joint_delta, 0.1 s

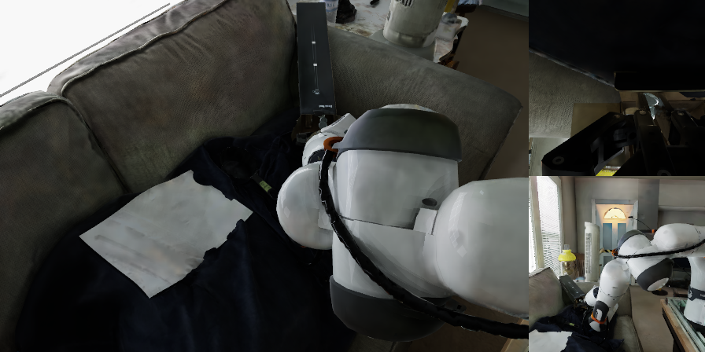R joints 36 89 -42 -104 51 199 39, 639 -256 113, 48 -69 -55, 81 58 -1, 14. Camera 213 398 818, 46 -48 -74, -72 -69 0

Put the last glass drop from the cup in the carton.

R510520481513516489504486
